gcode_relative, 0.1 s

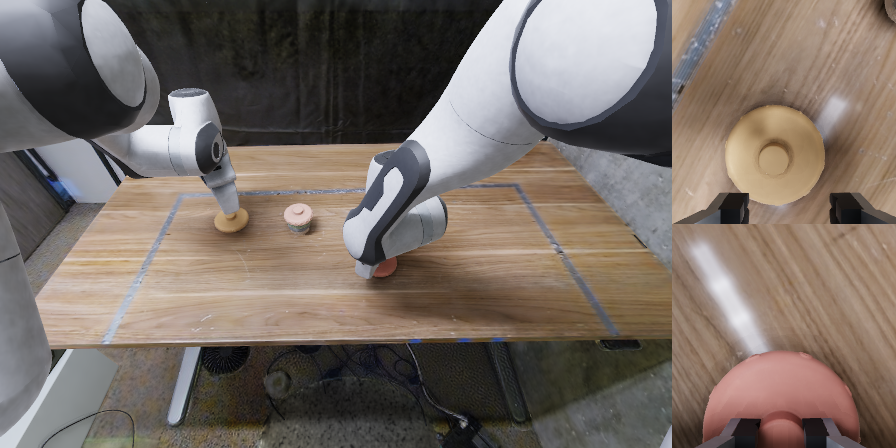R 490 -68 28, 1 1 -100, 87 -50 0, 21. L 633 323 88, 0 3 -100, -86 -52 -1, 42. Camera 20 37 629, 69 0 -72, -2 -100 -1

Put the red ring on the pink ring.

T1 G91 G1 X-0.2 Y0.2 Z1.8 A-0.1 B-0.1 C0.0 S0.0
T2 G91 G1 X0.2 Y-0.9 Z-5.6 A0.0 B0.0 C0.0 S42.8
